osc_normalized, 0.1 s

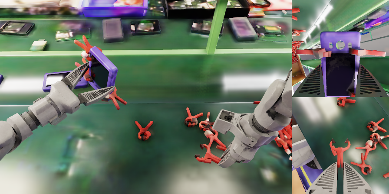R 391 -248 95, 9 14 -99, 85 -52 1, 17. L 626 145 248, 71 -70 0, 67 68 30, 109. Camera 28 4 813, 67 -1 -75, -2 -100 0

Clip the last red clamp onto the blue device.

[0.043, 0.096, 0.068, 0.019, -0.015, -0.021, 1.00, 0.000, 0.000, 0.000, 0.000, 0.000, 0.000, -0.16]
